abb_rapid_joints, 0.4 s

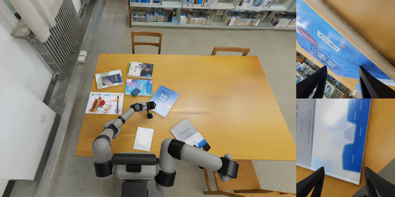R joints -28 114 -90 -127 121 -20 -1, 169 -413 69, 49 -10 -87, -71 -62 -34, 56. L joints -32 2 -44 -60 -99 -28 -18, 567 -104 42, 47 -53 -71, 8 82 -56, 46. Camera -117 -45 1287, 52 -1 -85, 2 -100 2
T_ROB_R: MoveAbsJ [-28.4,113.9,-90.3,-126.5,121.5,-19.7,-1.4], vmax, fine, tool0;
T_ROB_R: g_MoveTo 56.1;
T_ROB_L: MoveAbsJ [-32.3,2.2,-43.6,-60.4,-99.1,-28.2,-18.3], vmax, fine, tool0;
T_ROB_L: g_MoveTo 45.9;

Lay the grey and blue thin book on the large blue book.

T_ROB_R: g_MoveTo 55.5;
T_ROB_L: MoveAbsJ [-28.3,2.2,-48.3,-67.5,-96.5,-24.2,-25.9], vmax, fine, tool0;
T_ROB_L: g_MoveTo 46.0;
